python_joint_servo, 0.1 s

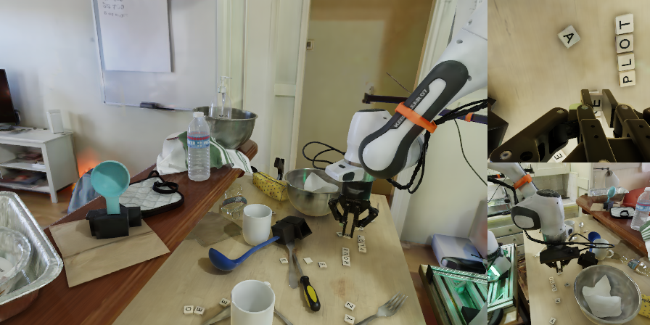R joints -7 -6 -28 -160 -3 155 -112, 316 -208 54, 1 2 -100, -98 18 0, 17. Camera 402 592 527, 26 -90 -35, -96 -29 4
arm.servo_j([-0.117, -0.112, -0.492, -2.793, -0.052, 2.704, -1.961])
arm.gripper.move(0.017)

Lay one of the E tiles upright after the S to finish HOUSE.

arm.servo_j([-0.083, 0.033, -0.505, -2.778, 0.063, 2.823, -2.242])
arm.gripper.move(0.007)
